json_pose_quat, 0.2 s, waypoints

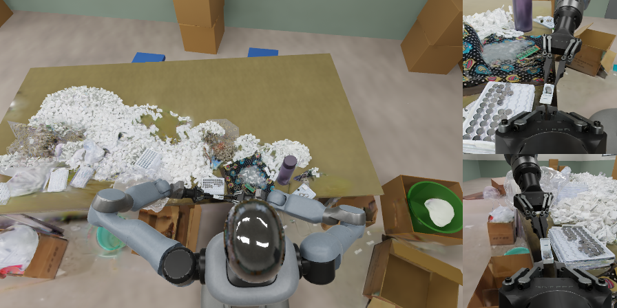R 389 85 29, 21 90 -37, 97 -23 1, 17. L 398 154 34, 3 -82 -58, -100 -4 0, 5. Camera -86 41 1325, 50 0 -86, -4 -100 -2
{"right": {"position": [0.389, 0.085, 0.029], "rotation": [0.346, -0.648, -0.516, -0.441], "gripper": 0.017}, "left": {"position": [0.398, 0.154, 0.034], "rotation": [0.318, 0.639, -0.616, 0.332], "gripper": 0.005}}

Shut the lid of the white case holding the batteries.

{"right": {"position": [0.390, 0.085, 0.029], "gripper": 0.010}, "left": {"position": [0.398, 0.148, 0.048], "rotation": [0.319, 0.638, -0.618, 0.332], "gripper": 0.004}}
